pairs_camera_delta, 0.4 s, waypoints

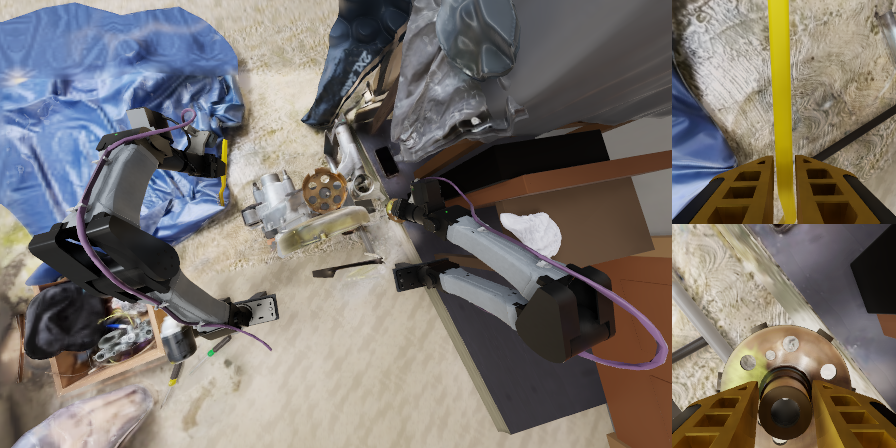R 239 -58 692, -12 -21 97, 96 24 17, 31. L -372 -179 610, 24 -13 96, 96 15 -22, 10. Camera 855, 9 -10 -99

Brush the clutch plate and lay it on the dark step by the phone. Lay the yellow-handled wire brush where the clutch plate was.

R: position x=+14 y=-37 z=+42 rotation rx=+5.7 ry=+7.3 rz=+9.5 grip=-31 | L: position x=+31 y=-44 z=+70 rotation rx=-1.5 ry=+12.7 rz=-17.5 grip=-10
